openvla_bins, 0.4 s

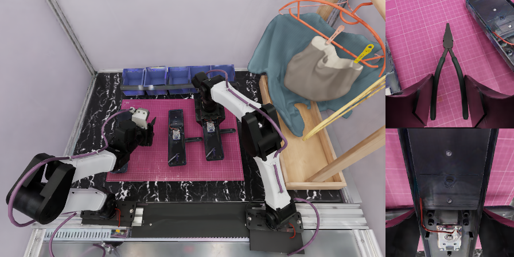R 76 -28 940, 5 33 94, 100 -9 -2, 70. L -197 15 915, 26 -46 85, 96 25 -15, 47. Camera 857, -1 -51 -86

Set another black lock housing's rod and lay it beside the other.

128 128 128 128 127 128 82 126 129 129 128 127 128 1
